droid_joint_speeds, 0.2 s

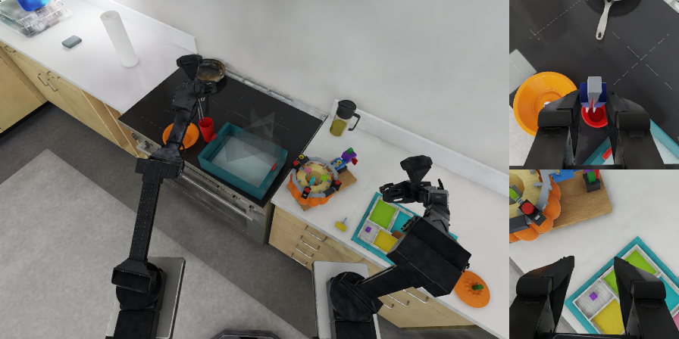R joints -44 0 37 52 43 -94, 340 -460 262, 60 15 -79, 25 -97 0, 41. L joints -11 58 -68 21 58 -31, 709 238 297, 67 19 -72, 29 -96 1, 20. Camera -99 -23 1082, 51 2 -86, 5 -100 1

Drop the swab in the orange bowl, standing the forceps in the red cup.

[0.00, 0.00, 0.00, 0.00, 0.00, 0.00, 0.49, -0.05, 0.31, -0.62, 0.00, 0.33, 0.00, 0.79]
